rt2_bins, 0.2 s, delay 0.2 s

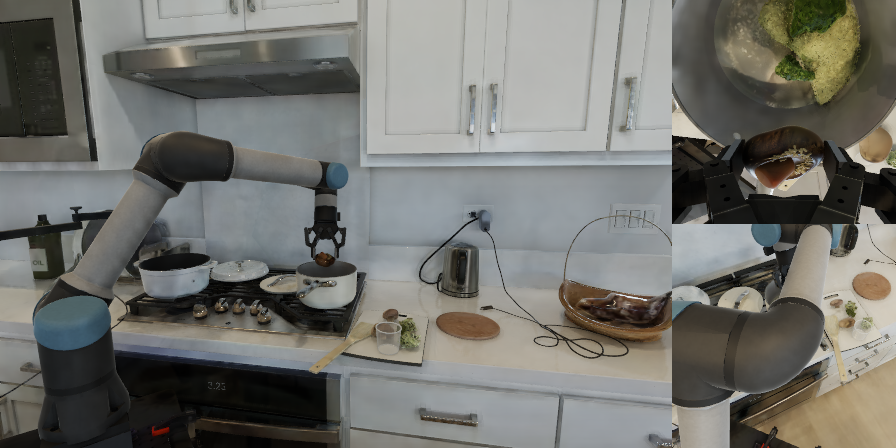R 654 154 211, -22 -30 -93, 81 -59 0, 59. Camera 52 -829 512, 54 82 -17, 84 -55 -1

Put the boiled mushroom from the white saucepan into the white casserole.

0 110 169 127 129 126 125 78
